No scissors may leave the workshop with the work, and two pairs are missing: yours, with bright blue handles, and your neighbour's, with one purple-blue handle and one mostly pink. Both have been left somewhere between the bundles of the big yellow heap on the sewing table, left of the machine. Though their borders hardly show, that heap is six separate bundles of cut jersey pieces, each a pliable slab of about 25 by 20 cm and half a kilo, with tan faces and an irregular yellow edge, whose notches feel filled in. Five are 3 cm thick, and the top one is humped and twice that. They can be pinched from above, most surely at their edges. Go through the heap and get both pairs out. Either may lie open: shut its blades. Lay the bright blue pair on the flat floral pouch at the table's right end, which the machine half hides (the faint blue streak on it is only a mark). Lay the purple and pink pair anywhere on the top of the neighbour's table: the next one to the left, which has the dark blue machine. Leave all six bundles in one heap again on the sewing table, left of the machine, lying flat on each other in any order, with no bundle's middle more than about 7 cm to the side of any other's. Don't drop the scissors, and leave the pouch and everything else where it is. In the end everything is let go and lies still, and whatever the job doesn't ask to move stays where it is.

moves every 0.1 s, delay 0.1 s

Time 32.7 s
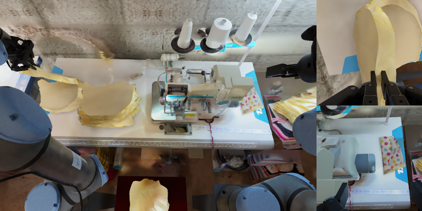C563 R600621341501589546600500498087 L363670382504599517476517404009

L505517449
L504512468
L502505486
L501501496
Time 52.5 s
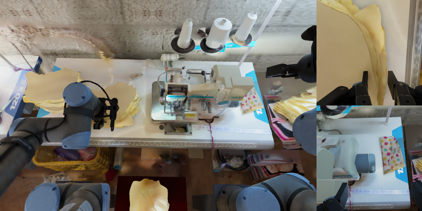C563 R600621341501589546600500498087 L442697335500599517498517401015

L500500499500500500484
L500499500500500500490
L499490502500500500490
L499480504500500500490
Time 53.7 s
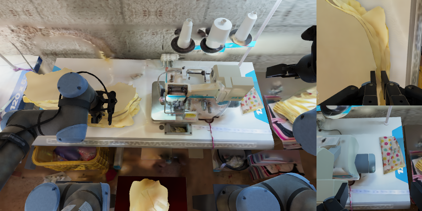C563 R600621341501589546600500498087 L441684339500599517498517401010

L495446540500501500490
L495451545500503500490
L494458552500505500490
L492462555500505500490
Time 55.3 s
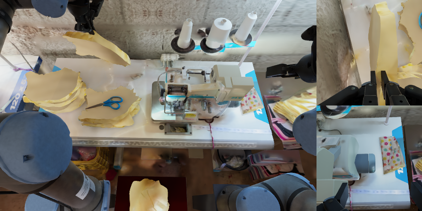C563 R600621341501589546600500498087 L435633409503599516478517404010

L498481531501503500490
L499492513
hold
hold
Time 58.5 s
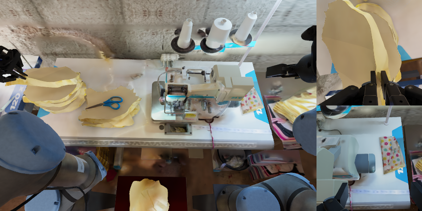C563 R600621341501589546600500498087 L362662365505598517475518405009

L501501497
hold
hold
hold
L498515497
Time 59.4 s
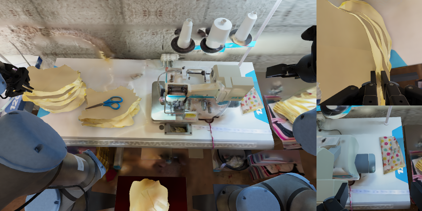C563 R600621341501589546600500498087 L362683358504598517475518405009

L500511497
hold
hold
hold
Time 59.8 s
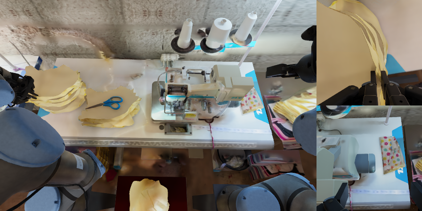C563 R600621341501589546600500498087 L362686357504598517475518405009

L500500500500500500536
L500499500500500500536
L500495500500500500536
L500491500500500500527
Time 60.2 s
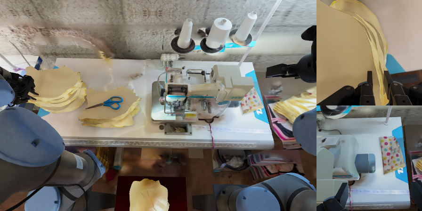C563 R600621341501589546600500498087 L362686357505598517475518405030

L500477500500500500515
L500466500
L500450500
L500443500
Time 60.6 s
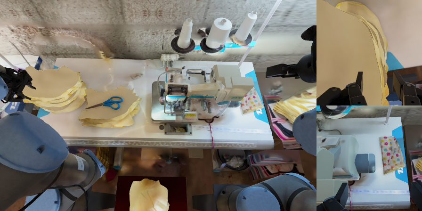C563 R600621341501589546600500498087 L362675357505598517475517405045

L500460500
L500483500
hold
hold
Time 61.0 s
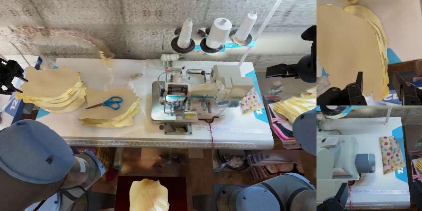C563 R600621341501589546600500498087 L362665357505598517475518405045

R492498504499497499500
R471493514496488497500
R438487528492476495500
R403484536488464492500
R373485535486455490500
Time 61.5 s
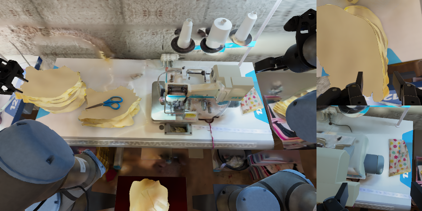C563 R581618349495592538597496523087 L362665357505598517475518405045

R349488525485448489500
R398494512490466493500
R391499500490465492500
R379505486490461491500
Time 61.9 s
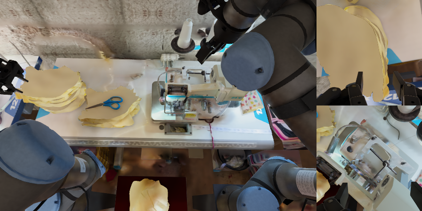C563 R542615356491597521575493565087 L362665357505598517475518405045

R391504487491466492500
R403508476492470493500
R407510468492471493500
R391513458491465492500
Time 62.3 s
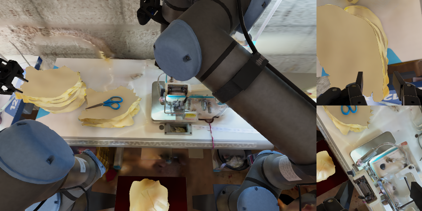C563 R497617347496600505535497594087 L362665357505598517475518405045

R434511469495478495500
R471505485498490498500
R493502496
hold
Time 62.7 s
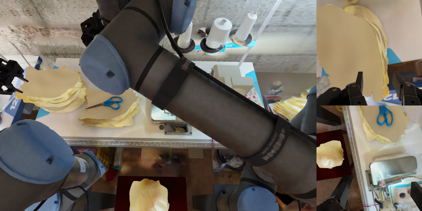C563 R480620339500600500516500599087 L362665357505598517475518405045

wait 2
R492508503500499500500
R474531512500495500500
R449564524500490500500
R431597532500485499500
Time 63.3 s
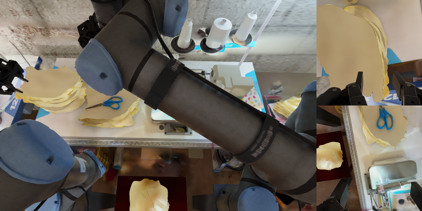C563 R472629343499600500511500599087 L362665357505598517475518405045

R425622534500482499500
R430637531500481499500
R458591518500488500500
R466589513500489500500
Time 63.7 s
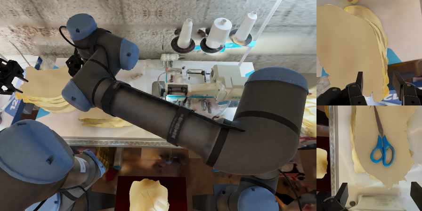C563 R450668353500600500492500600087 L362665357505598517475518405045

R471591510500488500500
R469608510500486500500
R484570505500491500500
R494532501500496500500
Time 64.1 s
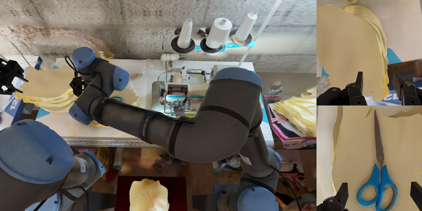C563 R439701357500600500477500597087 L362665357505598517475518405045

R499509500
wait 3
R499501500
R498502500
R498502500499501500500
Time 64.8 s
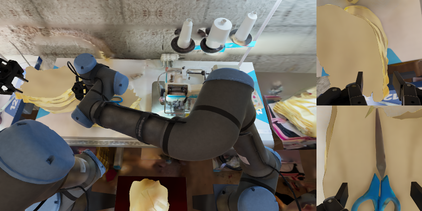C563 R438706357500600500475500597087 L362665357505598517475518405045

R497501500
R498501500500502500500
R498502501
R498502501500502499500
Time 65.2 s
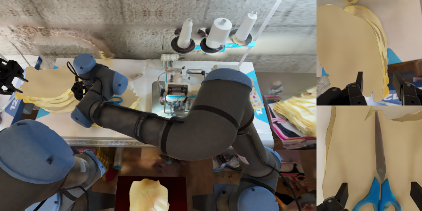C563 R437707357500600500477500597087 L362665357505598517475518405045

R498502500
R498501500
R499501500
R499502500
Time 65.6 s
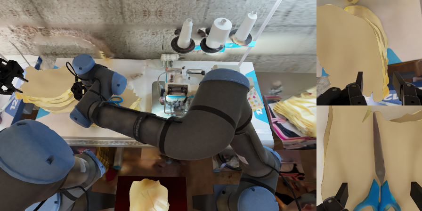C563 R437707357501600499478501597087 L362665357505598517475518405045

R499502501
R500502501
R500503500
R500502500
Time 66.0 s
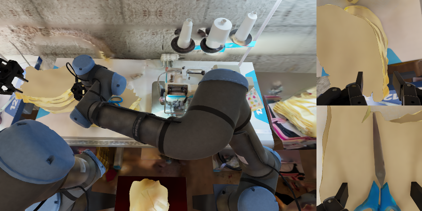C563 R437708357501600499478501597087 L362665357505598517475518405045

R500503500
R500503500
R500503500
R500503500
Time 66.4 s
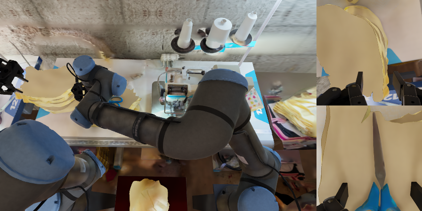C563 R437709357501600500478501597087 L362665357505598517475518405045

R501504500
R500500500
hold
hold
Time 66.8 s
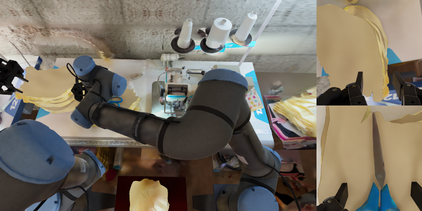C563 R437709357500600500478501597087 L362665357505598517475518405045

hold
R500495500
R500491500
R500491500500500500460
R499493500500500501460
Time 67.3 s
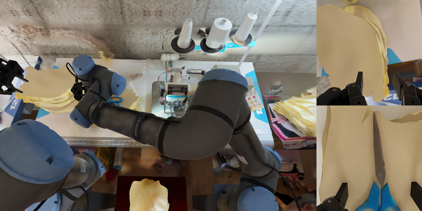C563 R437708357501600499478501597087 L362665357505598517475518405045

R500496500500500501460
R500497500500500500460
R502499501500500500460
R502500500500500499460
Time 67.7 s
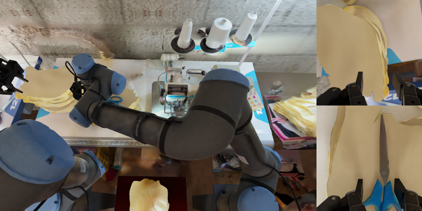C563 R436706357500600499478501597036 L362665357505598517475518405045

R501485500500500500464
R501473500500500500465
R500474500501500500465
R500487501501500500465
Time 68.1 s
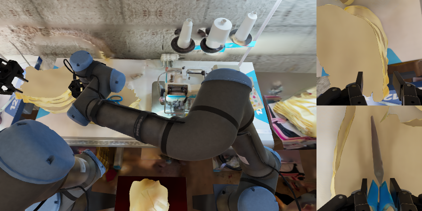C563 R437700357501600499477501597034 L362665357505598517475518405045

R500497501
R500497500
R500497500
R500497500
R500498500
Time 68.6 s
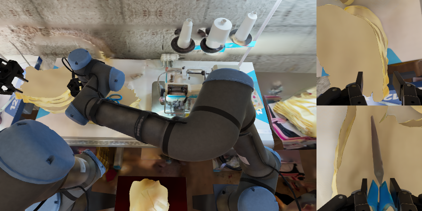C563 R437700357501600500477500597034 L362665357505598517475518405045

hold
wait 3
R504481499
R507462497
R517448494500492501490
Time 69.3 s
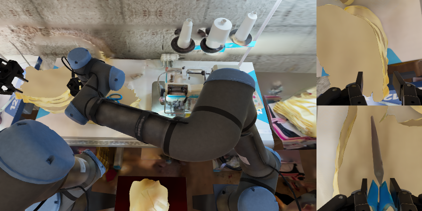C563 R438694357501600500477500597034 L362665357505598517475518405045

R524451491500484501490
R534454487499478500490
R538457485499478500490
R541457484500478500490
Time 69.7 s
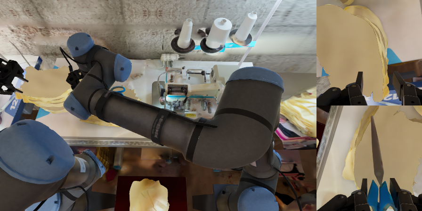C563 R446678353500600500459500591034 L362665357505598517475518405045

R541457484500478500490
R540457485500478500490
R540457485500478500490
R540457484500478500490
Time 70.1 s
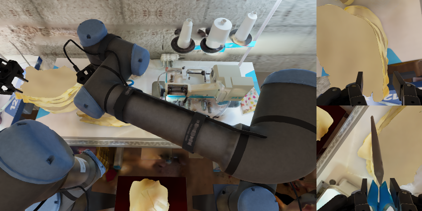C563 R463660347500600500433500574034 L362665357505598517475518405045

R540457484500478500490
R540457485500478500490
R540457485500478500490
R540457484499478500490
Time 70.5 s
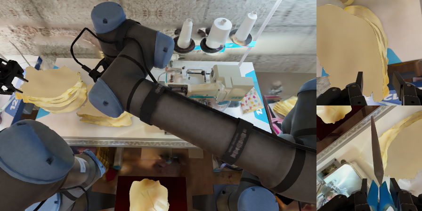C563 R477644341500600500415500552034 L362665357505598517475518405045

R540458485499478500490
R540456485500478500490
R540456485500478500490
R540456484500478500490
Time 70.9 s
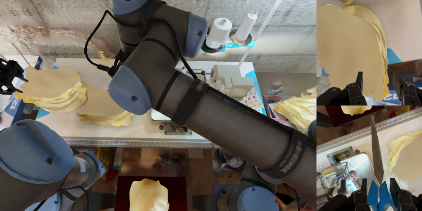C563 R492628335500600500404501527034 L362665357505598517475518405045

R539457485500478500490
R525472490500486500490
R511488497500494500490
hold
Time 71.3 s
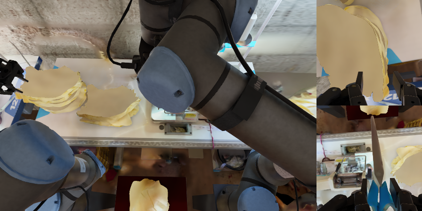C563 R502617331500600500400500508034 L362665357505598517475518405045

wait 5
R503500502
R513500509500502500490
R528500519499505500490
R546499527499508501490
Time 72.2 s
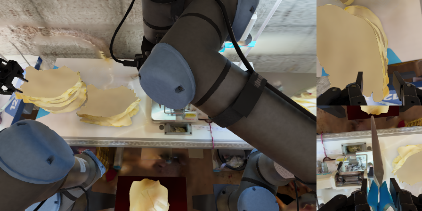C563 R506617334500600499400500510034 L362665357505598517475518405045

R562498532498509501490
R576498533498510501490
R587498532497512501490
R598498527498514502490
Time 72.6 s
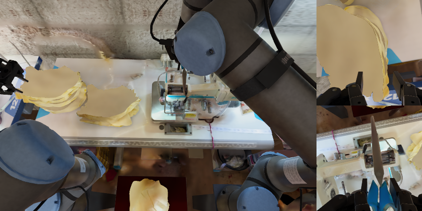C563 R531616347499600497403500523034 L362665357505598517475518405045

R605498520498515503490
R610498511498515503490
R611498501498516503490
R611498490499516503490
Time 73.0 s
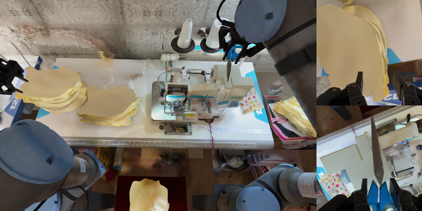C563 R565616353495600495408497539034 L362665357505598517475518405045

R606499480499516504490
R599499471500515504490
R589499465500514504490
R579499461501513503490
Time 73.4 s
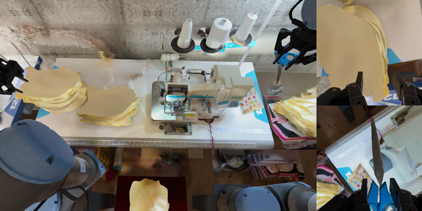C563 R607615344488599497419493558034 L362665357505598517475518405045

R567499461501512503490
R555499462501511502490
R543499466501509502490
R530500473500506501490
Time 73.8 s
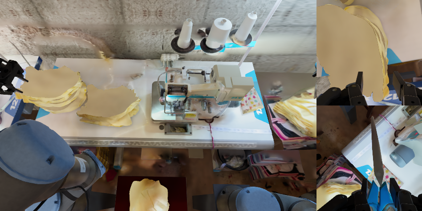C563 R629615331485599500428489569034 L362665357505598517475518405045

R517500483500504501490
R507500492
R502500497
hold
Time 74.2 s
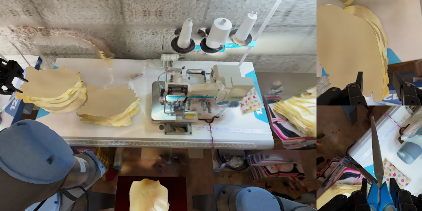C563 R634614327484599500431489571034 L362665357505598517475518405045

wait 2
R500504504500499500490
R503515518501496500490
R506531538501491500490
R507549555502487500490
R507565567502484500490
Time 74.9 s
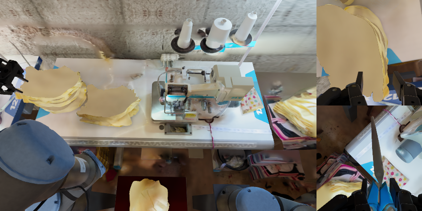C563 R635624338484599500425488564034 L362665357505598517475518405045

R505580573503481500490
R502593575503479500490
R498603570504477500490
R494609562504477500490
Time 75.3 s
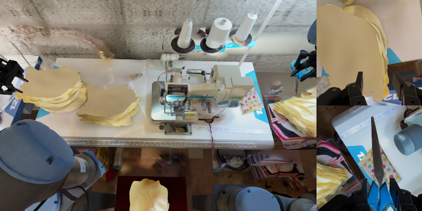C563 R637656364484599501411486543034 L362665357505598517475518405045

R490611552503477500490
R486609541503478500490
R485601530503479500490
R485590519503481500490
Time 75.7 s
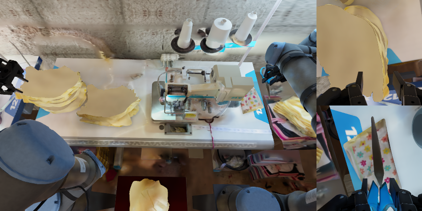C563 R632695381484599501402484516034 L362665357505598517475518405045

R486575512502484500490
R489557506501488500490
R493535503501493500490
R497515501501497500490
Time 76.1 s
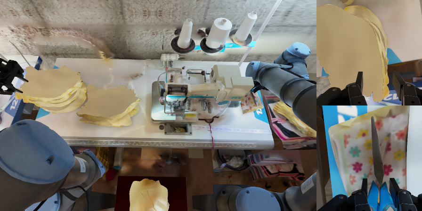C563 R628717384484599500401484499034 L362665357505598517475518405045

R498504500
hold
hold
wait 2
R500500500500500500514
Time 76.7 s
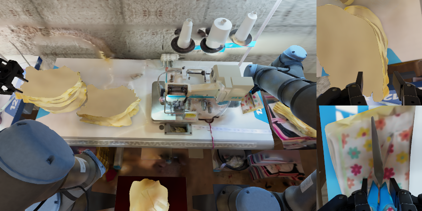C563 R628718384484599501401484498034 L362665357505598517475518405045

R500499500500500500514
R500495500500500500514
R500491500500500500511
R500476499
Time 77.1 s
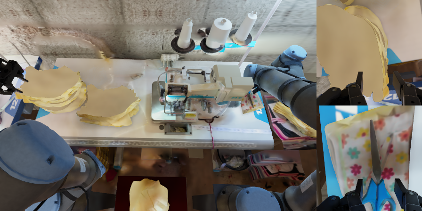C563 R628717383484599500401484498047 L362665357505598517475518405045

R501464498
R503453493
R504452490
R506450485
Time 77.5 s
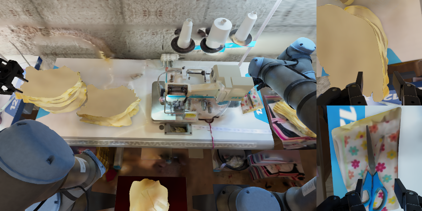C563 R628705382484599500401484498048 L362665357505598517475518405045

R506449484
R507448482
R507448483
R505467489
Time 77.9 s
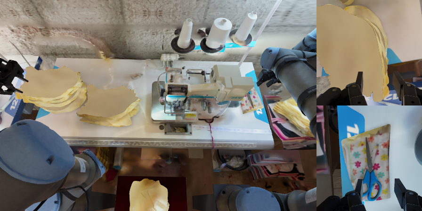C563 R630687376484599500401484498048 L362665357505598517475518405045

R503485496
hold
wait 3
L506500501
L523500504499499500500
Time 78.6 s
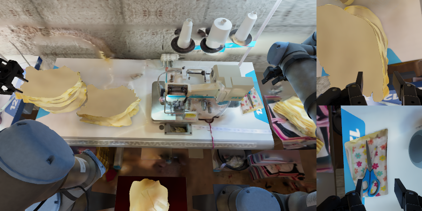C563 R631681374484599501401484498048 L362665357505598517475518405045

L546501508
L568501509499498500500
L584501506499498501500
L594501500500497501500
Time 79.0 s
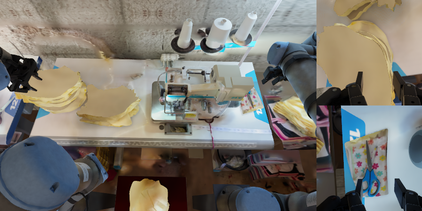C563 R631681374484599501401484498048 L383665360504599516477516404045

L597501493500497501500
L594502486501497500500
L586502481500497500500
L573502478501498499500
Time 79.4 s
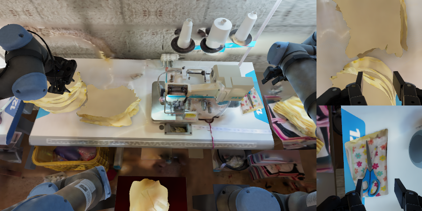C563 R631681374484599501401484498048 L418666356503599516480516403045

L555501480501498499500
L534501486
L514501494
L503501498
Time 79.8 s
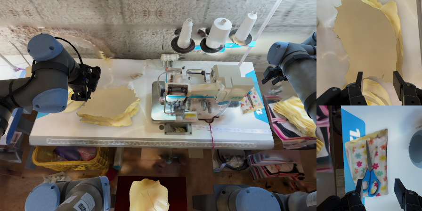C563 R631681374484599501401484498048 L433666351504598517482517403045

hold
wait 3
L499508500
L497530497500502500500
L495558491500505500500
